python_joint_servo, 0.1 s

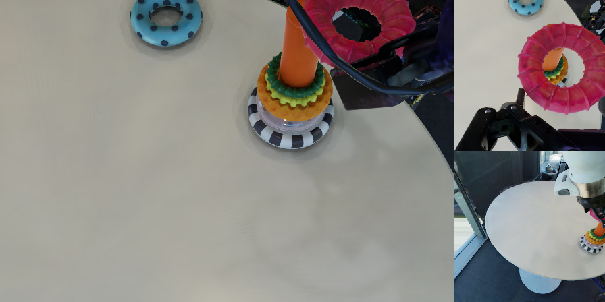R joints 12 4 21 -123 -27 102 -36, 430 151 218, -8 -56 -82, -99 14 0, 79. Camera 703 267 575, -30 -33 -89, -75 66 0
arm.servo_j([0.211, 0.074, 0.369, -2.142, -0.470, 1.776, -0.623])
arm.gripper.move(0.079)

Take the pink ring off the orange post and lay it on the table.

arm.servo_j([0.252, 0.204, 0.392, -2.028, -0.472, 1.753, -0.538])
arm.gripper.move(0.039)
